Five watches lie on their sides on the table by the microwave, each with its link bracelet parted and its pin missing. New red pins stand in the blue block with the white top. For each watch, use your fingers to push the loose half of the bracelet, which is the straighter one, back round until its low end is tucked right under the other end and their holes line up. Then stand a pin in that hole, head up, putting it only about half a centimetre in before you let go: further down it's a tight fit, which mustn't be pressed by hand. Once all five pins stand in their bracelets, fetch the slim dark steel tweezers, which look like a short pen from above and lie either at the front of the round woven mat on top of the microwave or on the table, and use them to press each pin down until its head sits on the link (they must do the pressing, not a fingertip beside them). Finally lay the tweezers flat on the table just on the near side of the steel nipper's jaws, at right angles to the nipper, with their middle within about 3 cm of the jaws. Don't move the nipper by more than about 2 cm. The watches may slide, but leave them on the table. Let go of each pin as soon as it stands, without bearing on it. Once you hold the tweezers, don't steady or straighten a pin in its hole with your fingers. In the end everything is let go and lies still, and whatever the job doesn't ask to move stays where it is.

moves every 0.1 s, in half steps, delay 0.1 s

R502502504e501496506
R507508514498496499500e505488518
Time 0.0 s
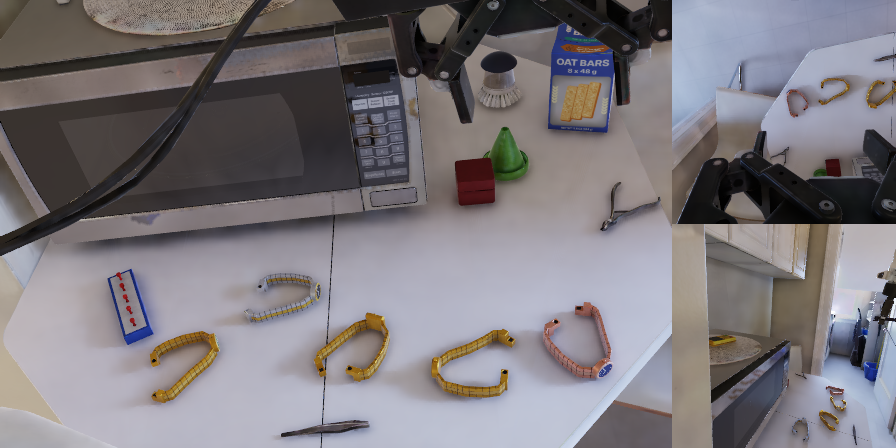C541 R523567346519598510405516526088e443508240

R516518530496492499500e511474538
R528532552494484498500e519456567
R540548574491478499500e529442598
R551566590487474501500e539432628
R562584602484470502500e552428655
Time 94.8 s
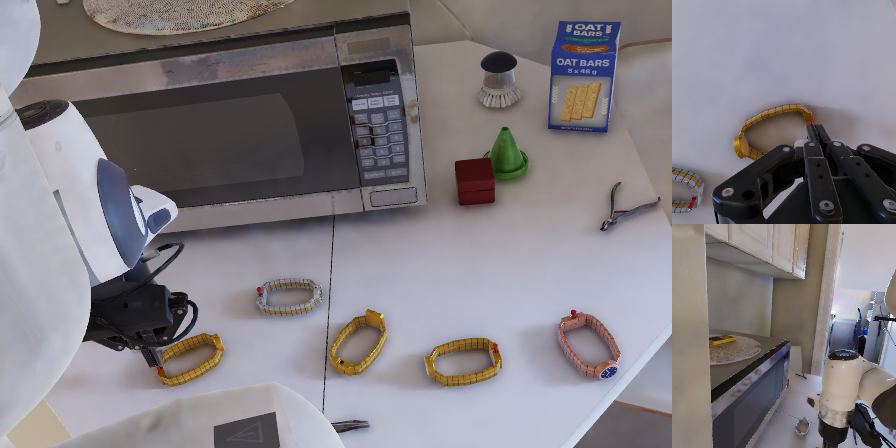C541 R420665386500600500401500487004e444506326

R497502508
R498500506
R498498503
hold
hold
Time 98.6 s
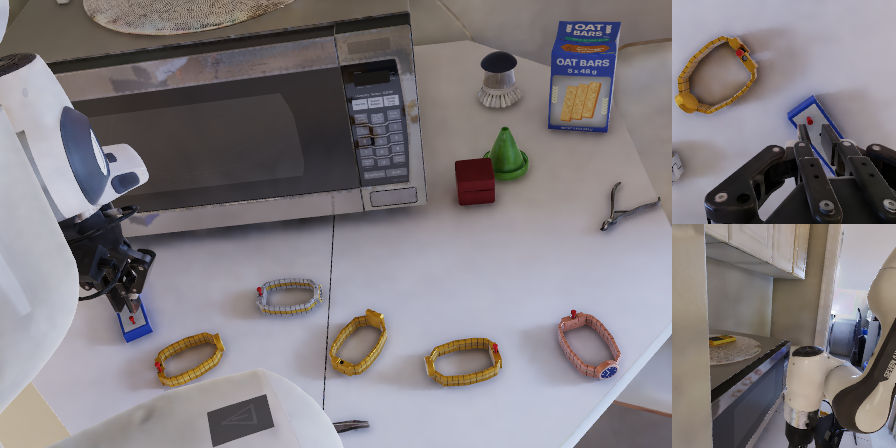C541 R408662406500600500402500522018e438512333

hold
hold
hold
hold
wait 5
R501504498
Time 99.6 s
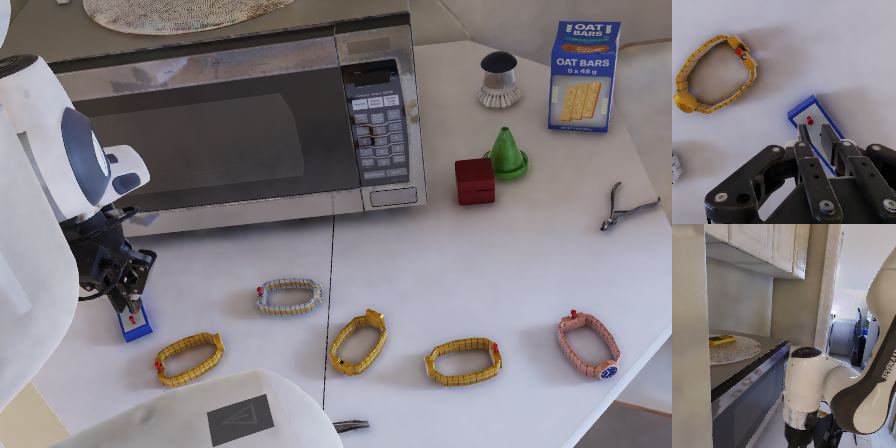C541 R408663406500600500402500522018e437513333

R501512498
R501516498
R501522498
R501522498
R499522502
R498518503
R497514508
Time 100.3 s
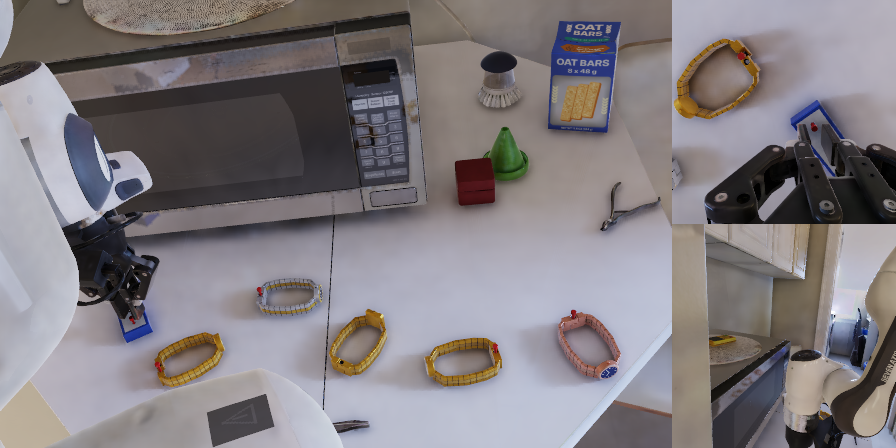C541 R409665405501600499402501521018e437513334

R496510509
R496508509
R496508509
R496508509
R496508509
R498508506
R498506503
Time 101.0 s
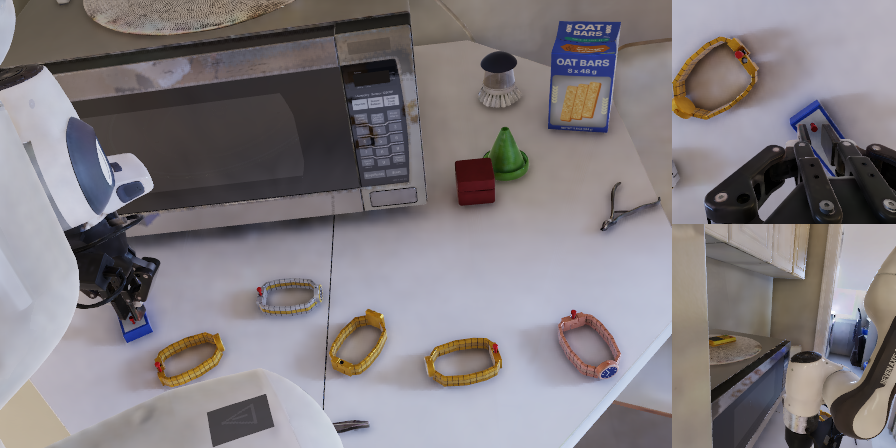C541 R408666406501600500402501521018e437514335

hold
hold
hold
hold
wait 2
R501498498499500502482
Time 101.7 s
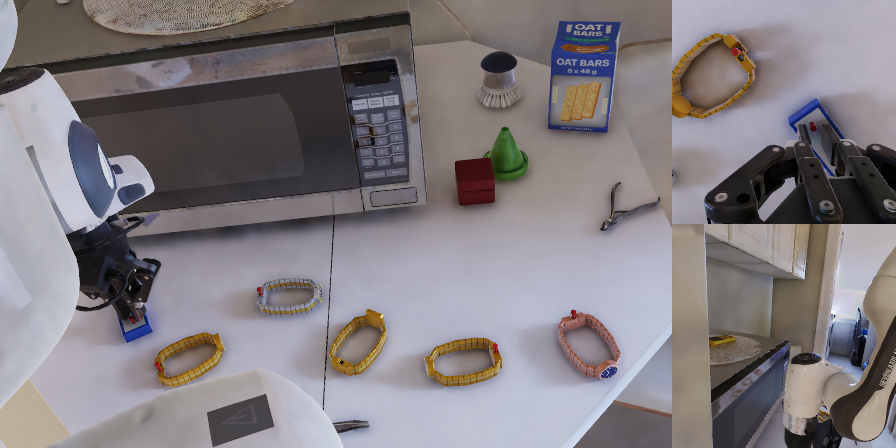C541 R408667406500600500402500521018e436515335

R501498498499500502482
R501498498499500502485
R501498498500500500495
R501498498500500500495
R499498497500500500495
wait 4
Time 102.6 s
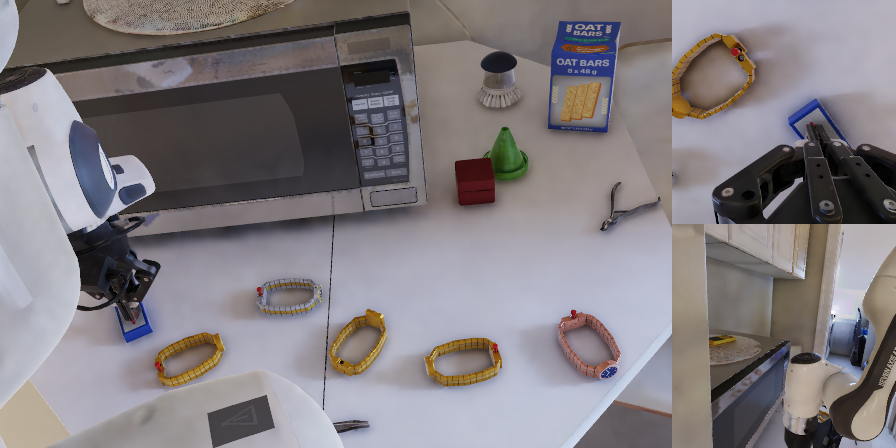C541 R408666406500600500402500521005e437514335

R503496495
R504494491497500498495
R504490491
R504486491
R504482491
R504478491
R504472491
R505468489
R506460487
R507456485
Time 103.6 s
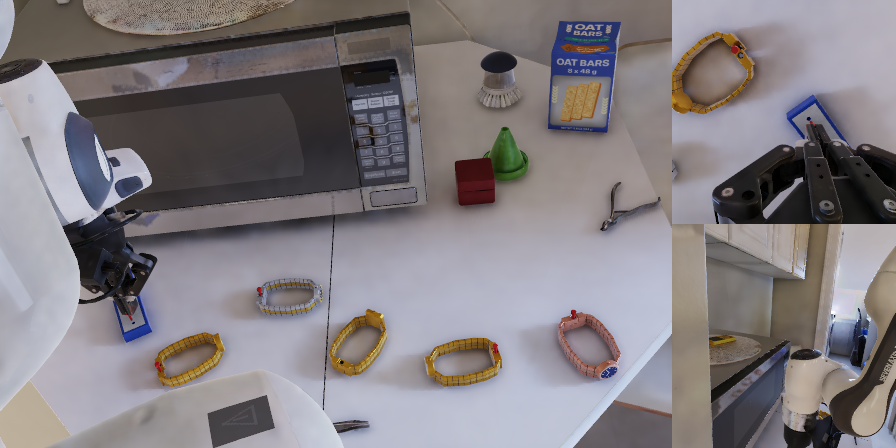C541 R408664407500600500402500521005e438513334

R541460474497494498495
R576466461497486498495
R628478443497480498495
R663484432497478498495
R682486425501478498495
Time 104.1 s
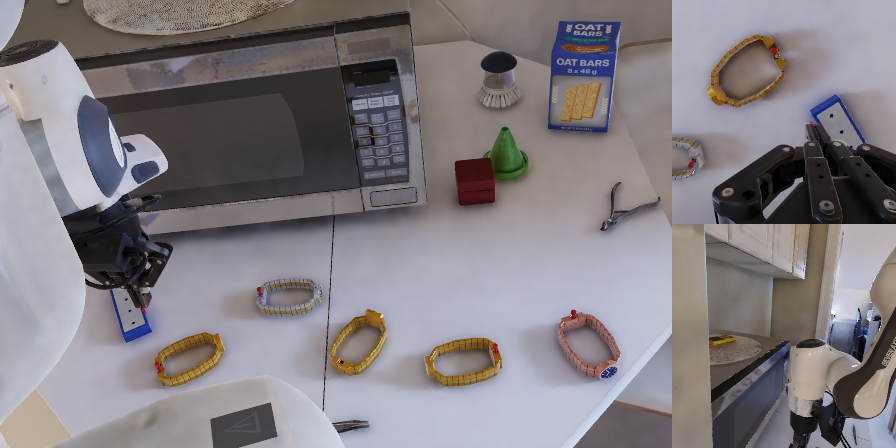C541 R421659403500600498401500514005e444508329

R686488423503476499495
R685486420503476499495
R681486420503474499495
R676488424503474499495
R671492428504474501495
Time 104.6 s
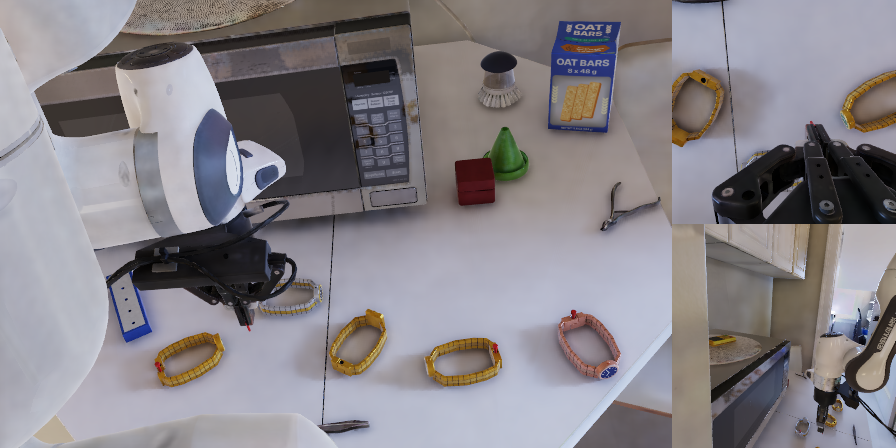C541 R452659392500600498400500502005e456503323

R636504441504476501495
R606514454504476501495
R556512472503482499495
R523508486503490499495
R504504498
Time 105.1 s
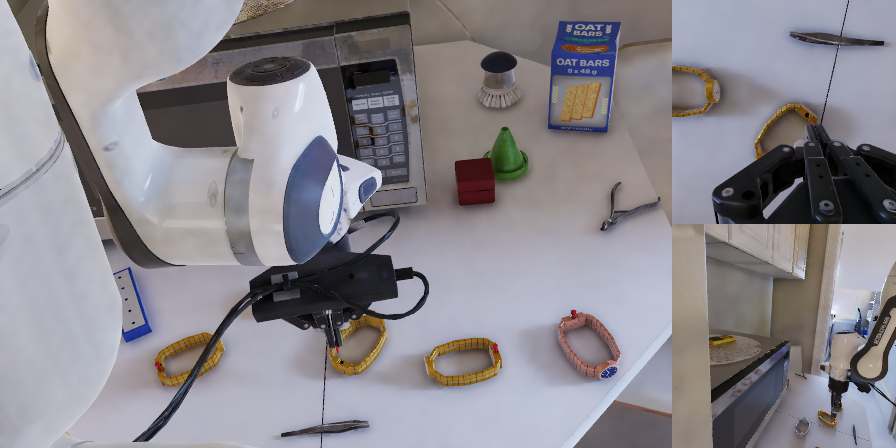C541 R476661382500600499401500488005e464501320

hold
hold
hold
hold
hold
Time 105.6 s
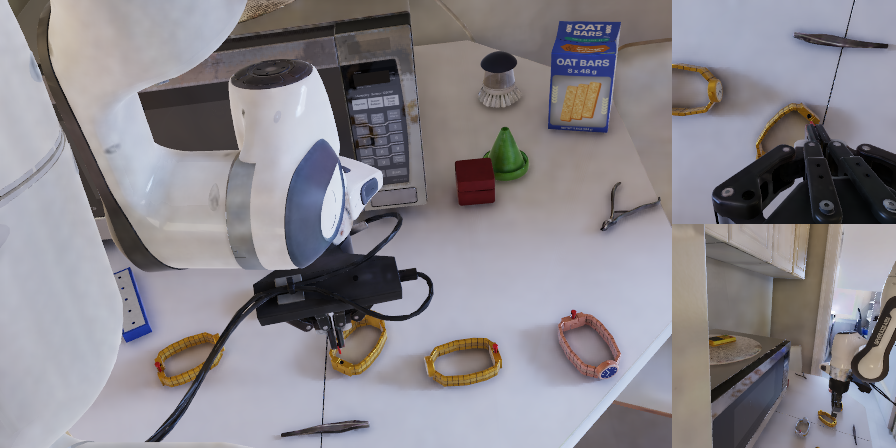C541 R476661382500600500401500487005e464501320

hold
hold
hold
hold
hold
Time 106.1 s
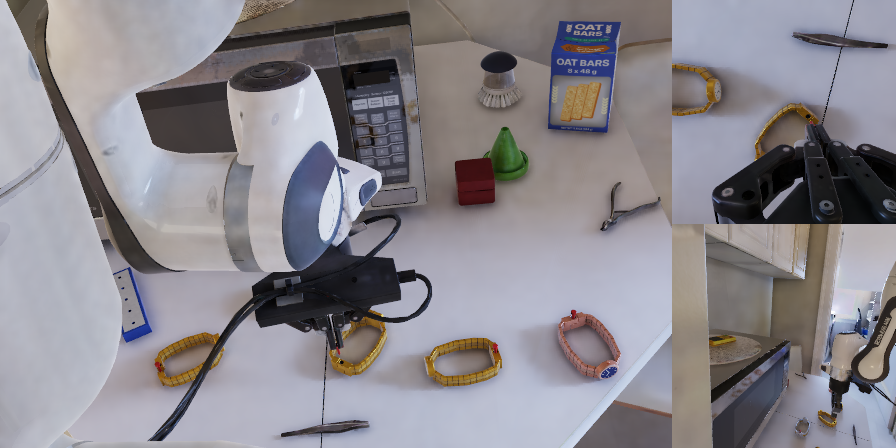C541 R476661382500600500401500487005e464501320

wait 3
R499506502
R498512503
R498514503
R498516503
R499512504
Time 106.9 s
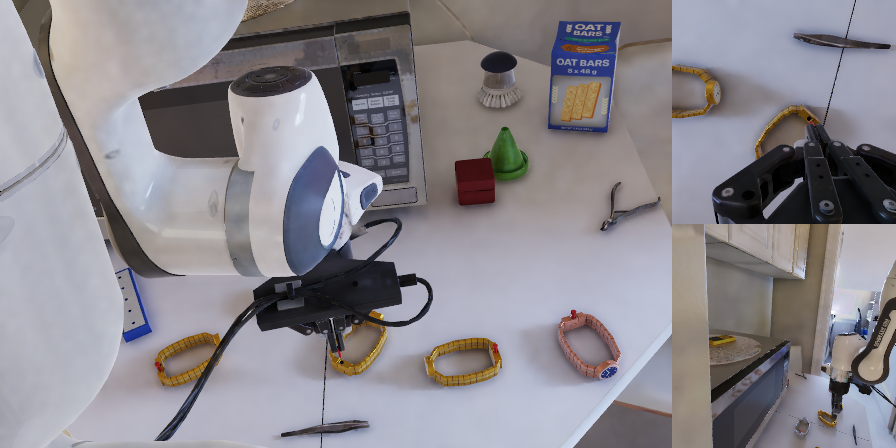C541 R476662382500600500401500487005e464502321

R499510504
R498506506
R498504506
R499502509
R499500509
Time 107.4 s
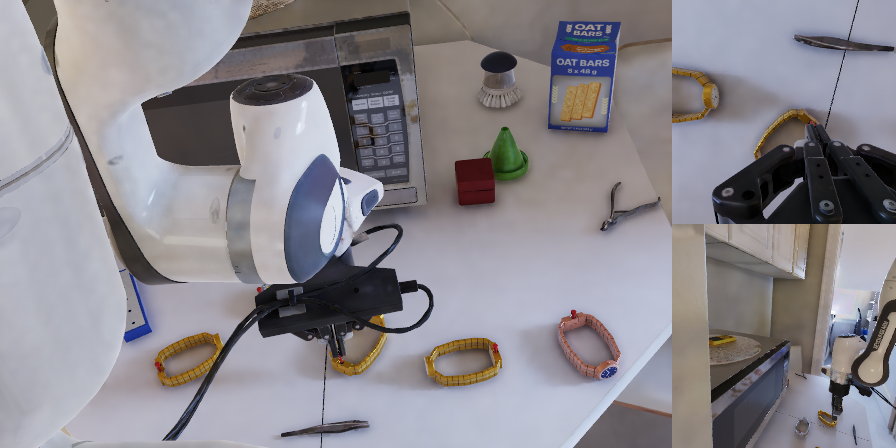C541 R476664381500600500401500487005e464503323

R499500509
R498500506
R498500506
R498502503
hold
hold
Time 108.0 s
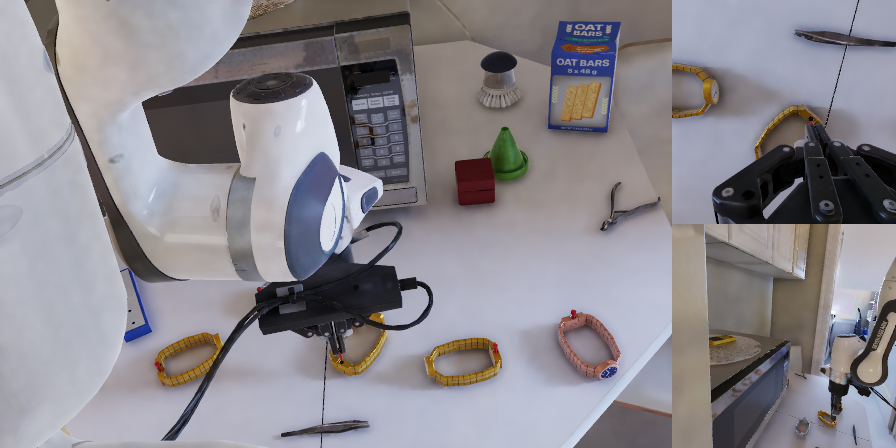C541 R476664382500600500401500487005e464503323

hold
hold
hold
hold
hold
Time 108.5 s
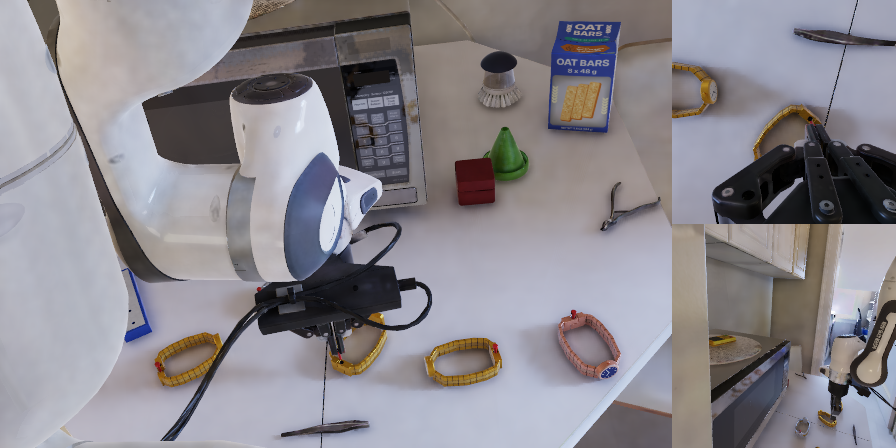C541 R475664382500600500401500487005e464503324

hold
hold
hold
R499498497
R501500496
R502500497
R502500497
R501500496
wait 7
R500500500
R501502503
R501506503
R501508503
R499510502
R498512503
R498510506
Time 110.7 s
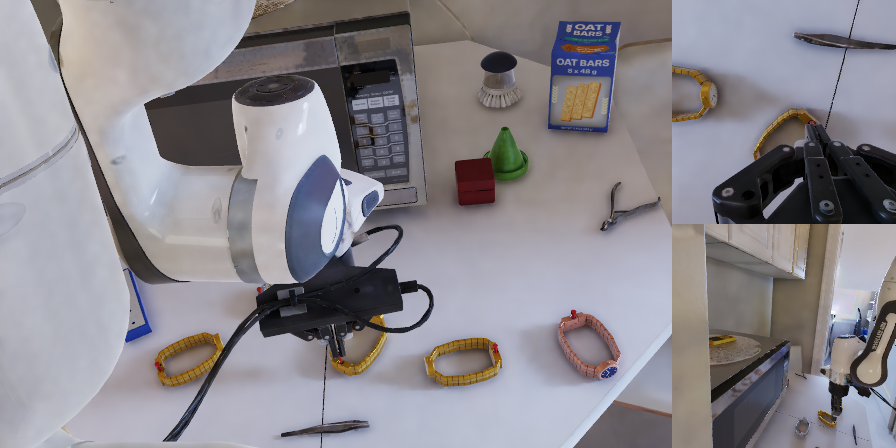C541 R475665381500600499401500487005e464503324

R500508507
R502508508
R502506508
R502506508
R502506508
R502506508
R502504508
R500502507
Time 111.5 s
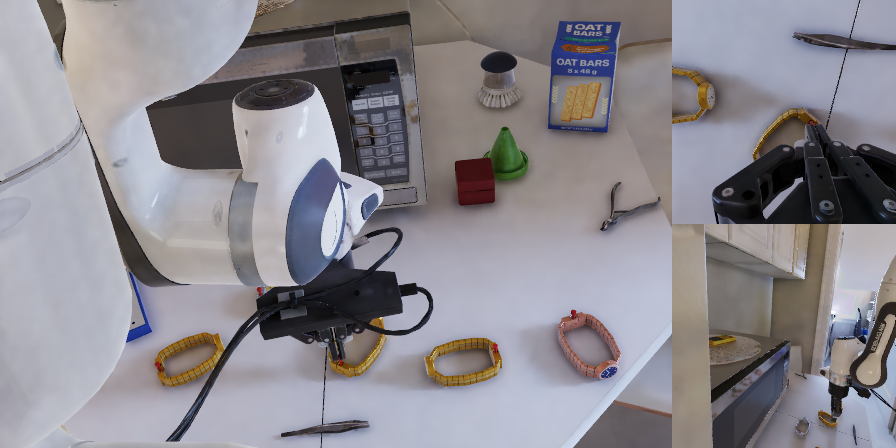C541 R475666382500600499401500487005e464504325

R501498506
R501496503
R501496503
hold
hold
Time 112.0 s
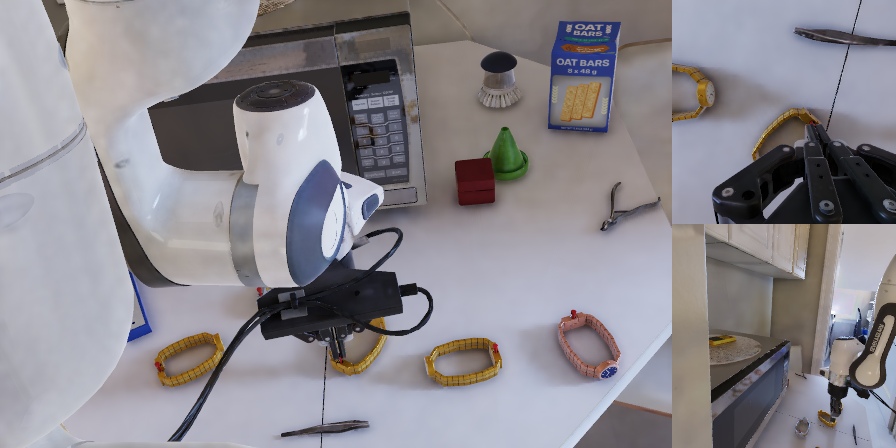C541 R475666383500600500401500487005e464504326

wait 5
R499498497500500500514
R499498497500500500514
R499498497500500500513
hold
hold
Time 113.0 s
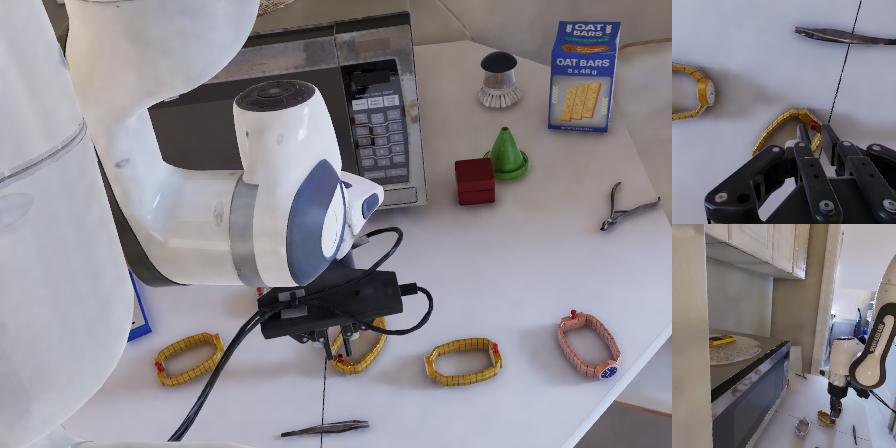C541 R475666383500600500401500487018e464504325

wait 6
R499492497
R499484497
R499470497
R499460497
R474464495497524501500
R448474495497550501500
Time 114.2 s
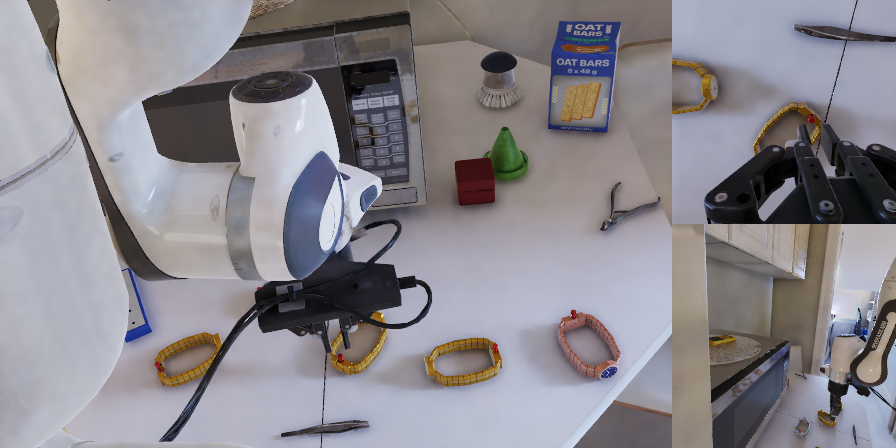C541 R475663383500600502401500488018e463503323

R407484497496570499500
R375494498494580501500
R355498499494584501500
R350498500494586501500
R351498501496586499500
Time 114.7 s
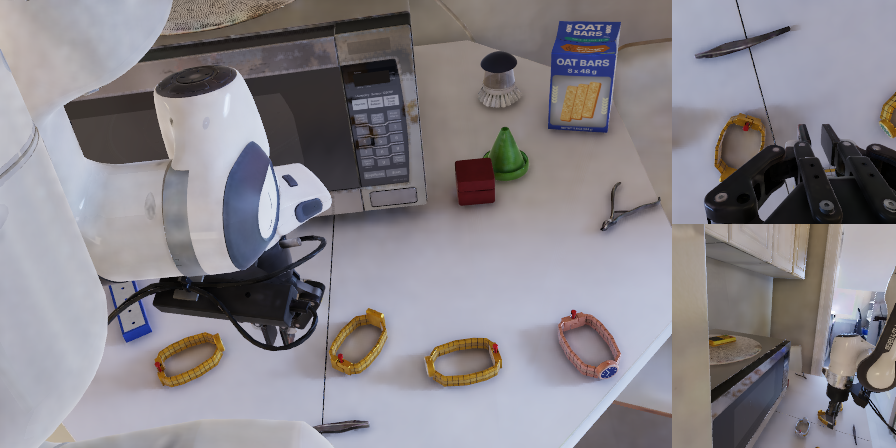C541 R454660384499600502406499535018e456501319

R354498505496588499500
R362502510496588499500
R371510511494588498500
R400522514494588498500
R425534513492588497500
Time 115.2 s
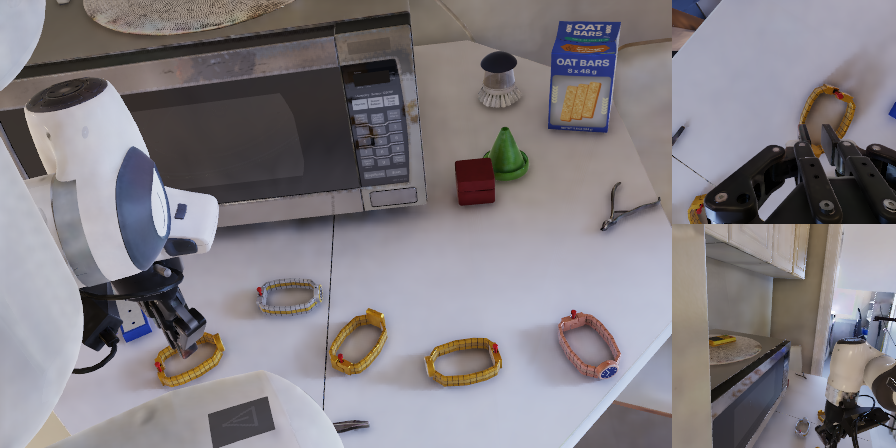C541 R427658384498600503438497578018e446501318

R461534513493564496500
R485530512493538496500
R498524511493520496500
R502518511495510497500
R501514510495506497500
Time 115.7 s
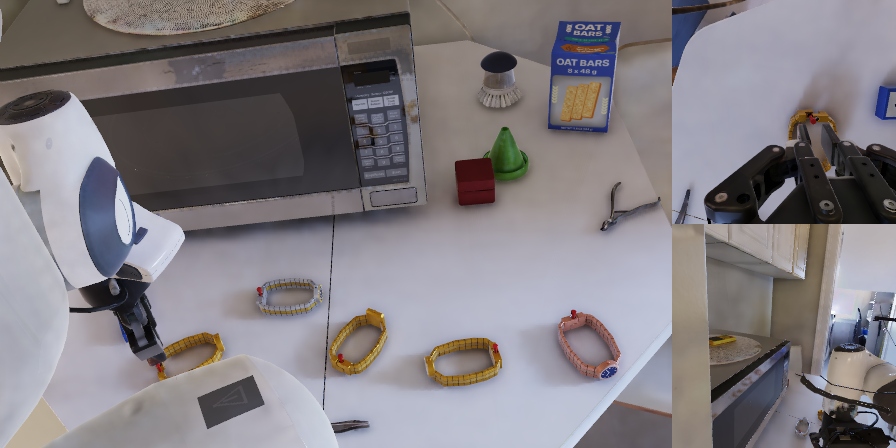C541 R422661384499600502460498592018e441503320

R500514507495504497500
R497512505495504497500
R496510502
R496506502
hold
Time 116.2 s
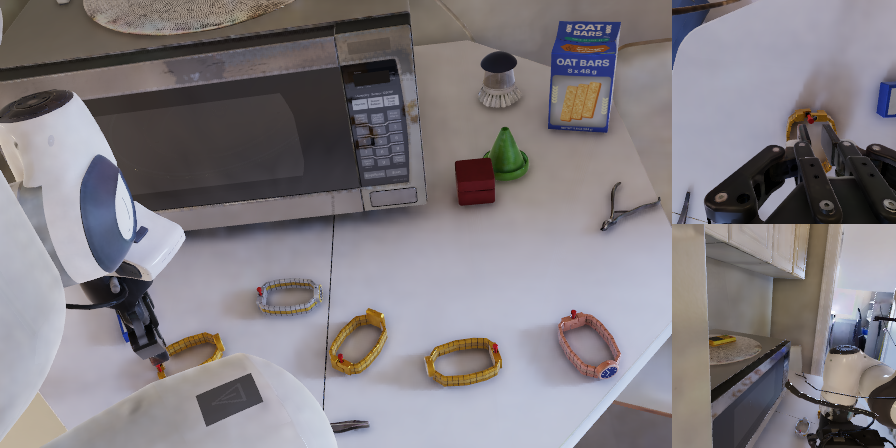C541 R422662385500600500462500593018e440504322

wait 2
R502496497
R502496497
R499496497
R499496497
R499496497
R499496497
R499496497
R501504496
R499512494
R499516494
R499520494
R499522497
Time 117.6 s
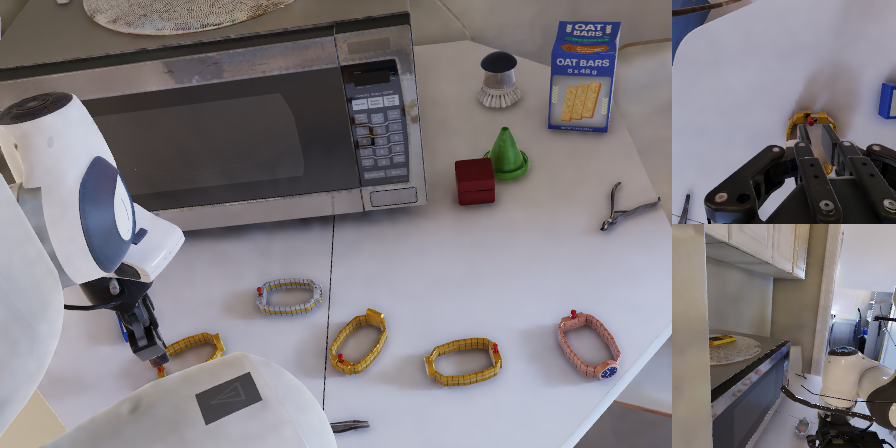C541 R422663385500600499463501593018e439505322

R500522500
R501520503
R501516506
R502514508
R502514508
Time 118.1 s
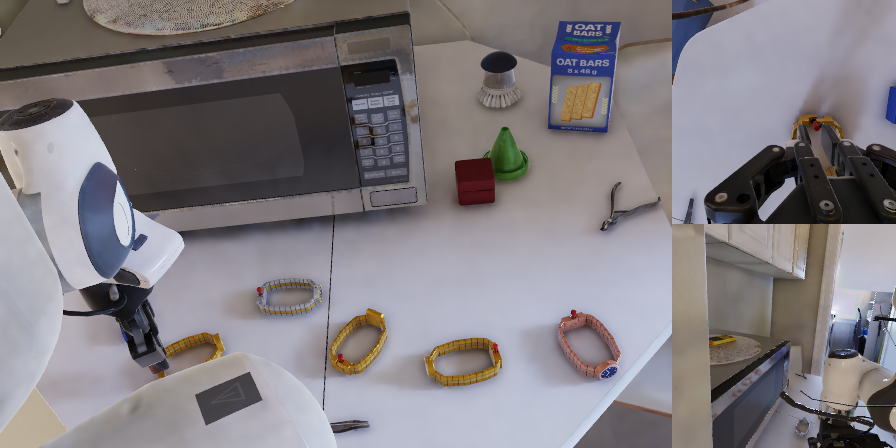C541 R422665384500600498463502593018e438506323

R502514508
R502512508
R503510507
R501506506
R499500504
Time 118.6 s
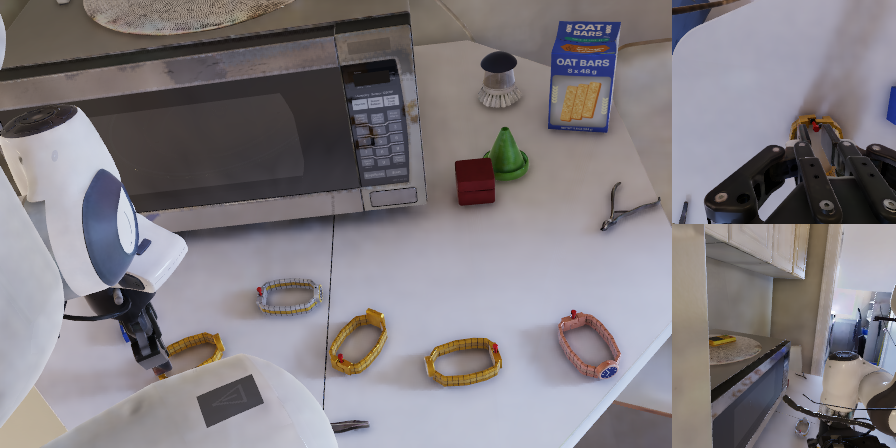C541 R422666385500600499462501593018e438506324

R498498503
R498496503
R497498501
R498498499
hold
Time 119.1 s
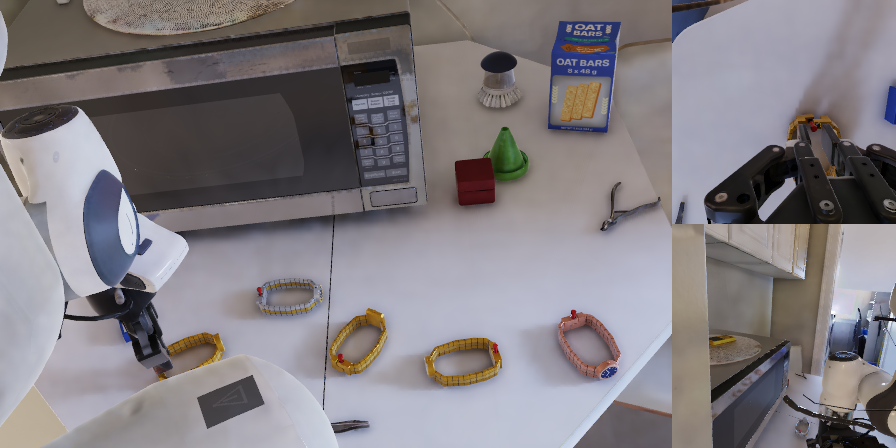C541 R422666385500600500462500593018e438507325

hold
R501498498500500500482
R501498498500500500482
R501498498500500500485
R501498498500500500495
R501498498500500500495
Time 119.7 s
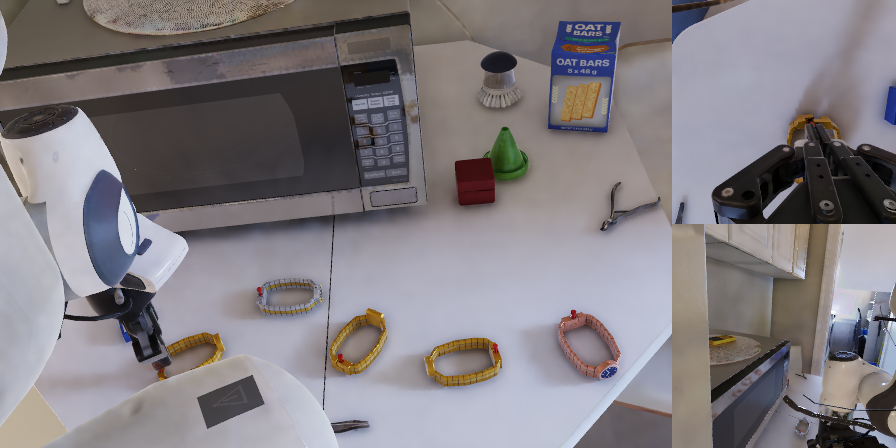C541 R422666385500600500462500592005e438507325

R501498498500500500495
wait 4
R501496496
R499496490498500499495
R499492490
R499488490
R501482491
R502478489
R502472489
R503468488
R487468513
R473470537
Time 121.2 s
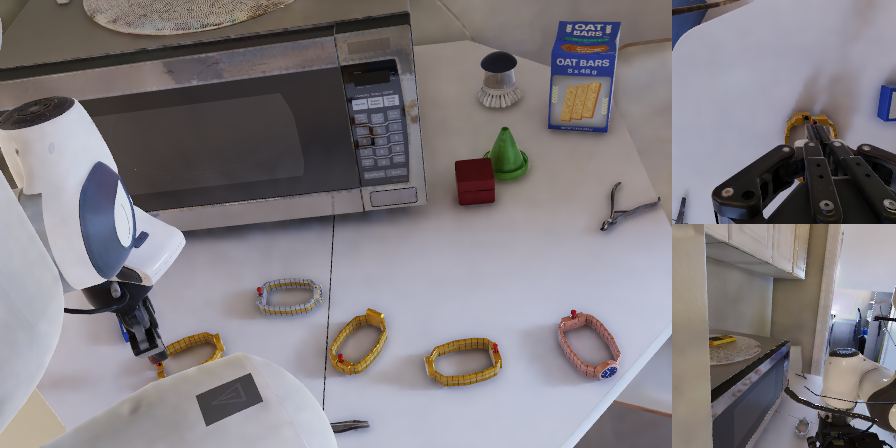C541 R421663386499600500462499592005e439505323

R454480575
R439490606
R443502606
R451516594499502494495
R470526561497502493495
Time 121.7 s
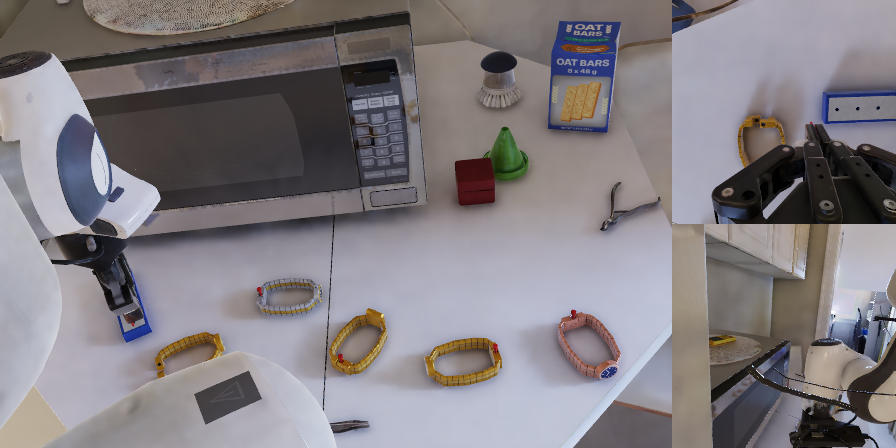C541 R412657401497600501461498592005e437507324

R484526532497502493495
R491522513496502495495
R495516504496502495495
R496512502496502495495
R496510502496502495495
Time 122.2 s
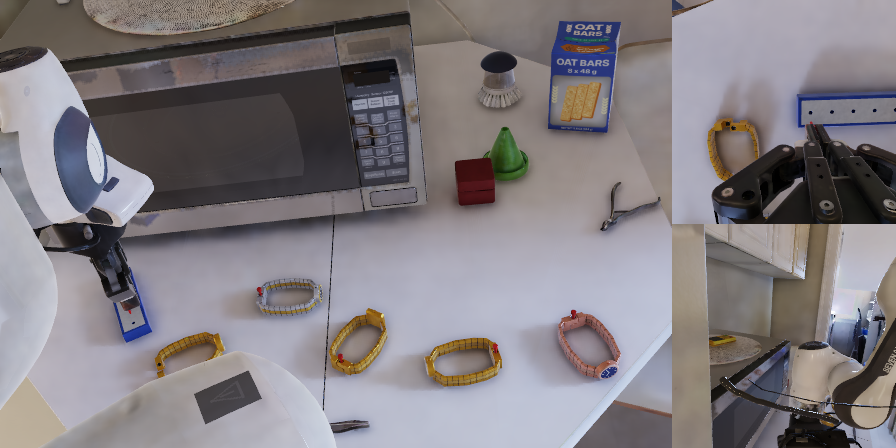C541 R410660405498600501461498592005e435510328

R498508503
R498508503
R499504502
hold
hold
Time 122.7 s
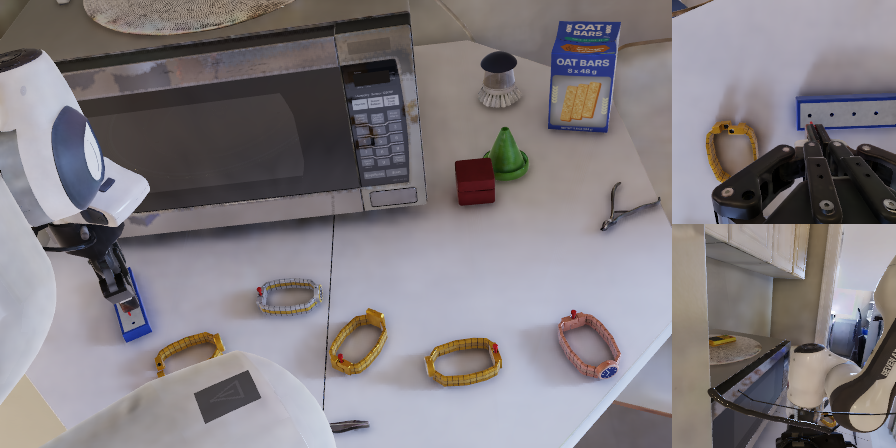C541 R410661405500600500462500592005e434511329

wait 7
R500504500
R497510501
R497512501
R497516501
R497516501
R496518502
R495514504
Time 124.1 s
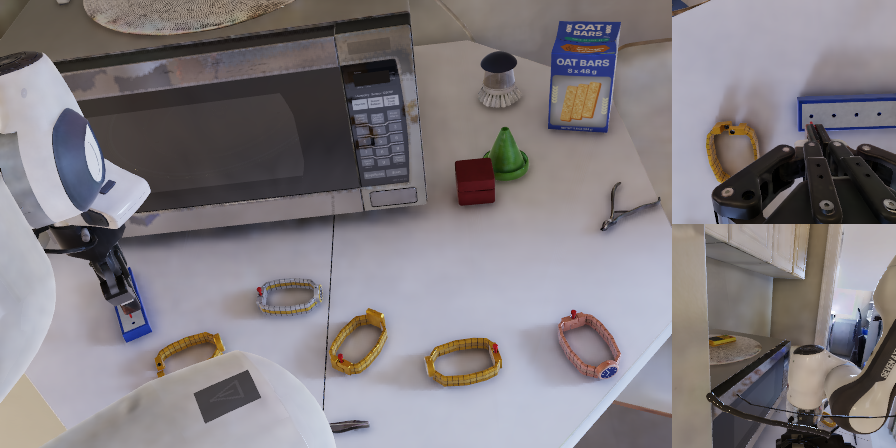C541 R410662405501600499462501592005e433512330

R494512506
R494510506
R494510506
R494508506
R494508506
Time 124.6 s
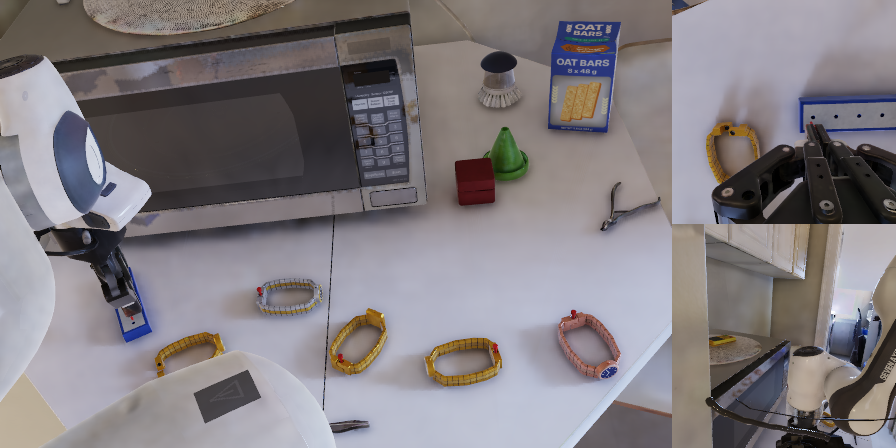C541 R410663405501600499462501592005e433512330

R495504504
R498502503
hold
hold
hold
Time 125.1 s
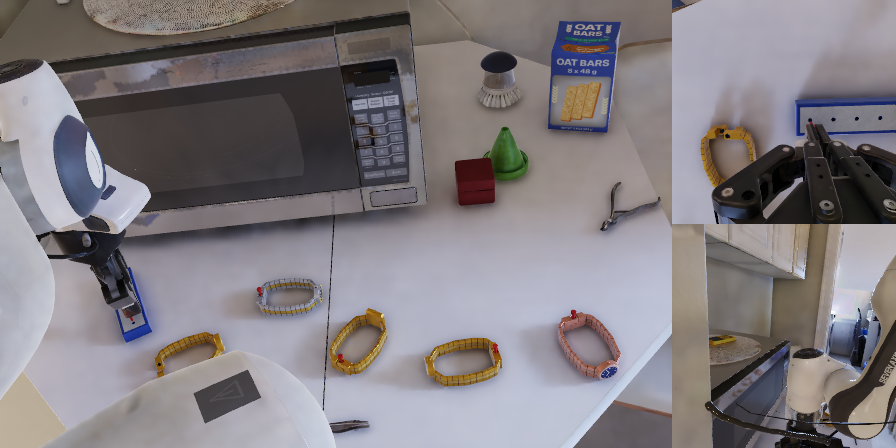C541 R409664405501600500462500592005e432513331

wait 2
R500502500
R500504500
R500506500
R502508501
R502510501
R502512501
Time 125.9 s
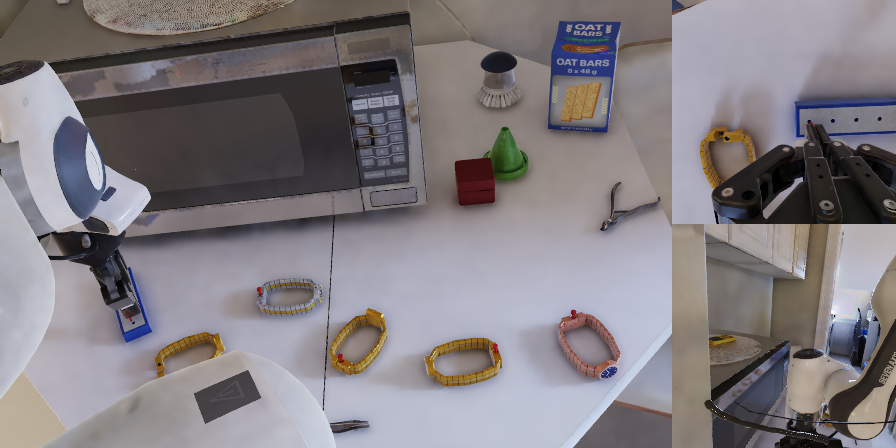C541 R409664405500600500462500593005e432513331

R501510503
R501508503
R501504503
R501504503
hold
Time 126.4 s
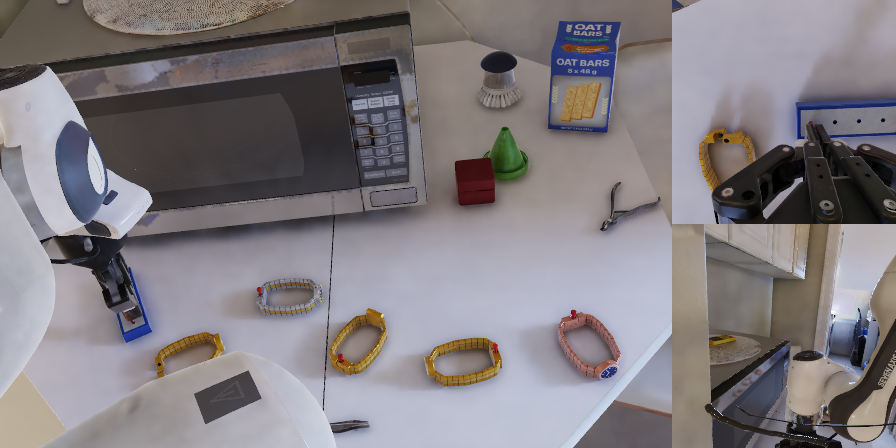C541 R409665405500600500462500593005e432514332

hold
hold
hold
hold
hold
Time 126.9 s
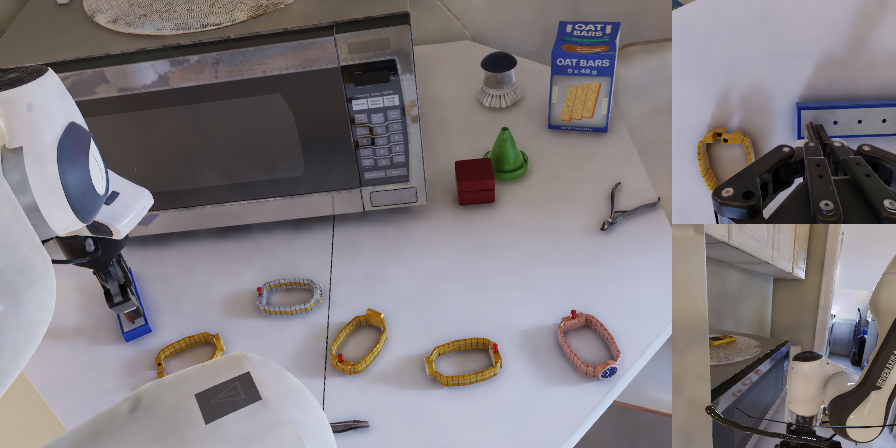C541 R409666405500600500462500592005e432514332

hold
R500498500500500500514
R500498500500500500513
R500498500500500500513
hold
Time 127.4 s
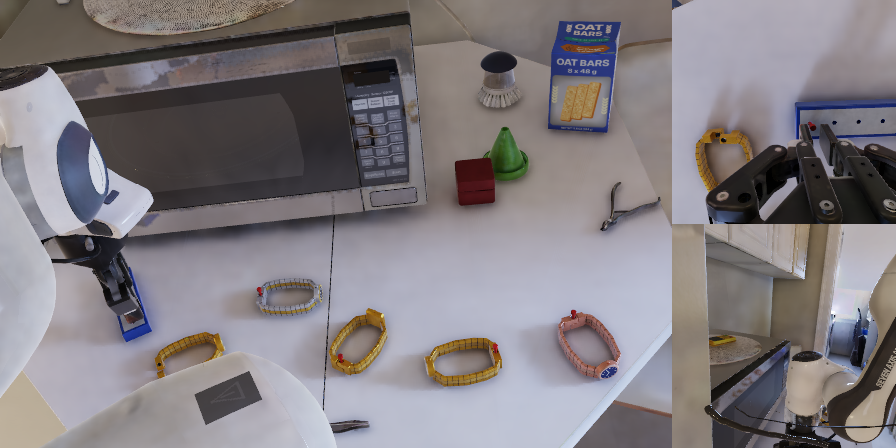C541 R409666406500600500462500592017e432514332

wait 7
R502492497
R502484497
R502472497
R502460497
R518464469500502500540
R535474439498502499540
R557494398498502499540
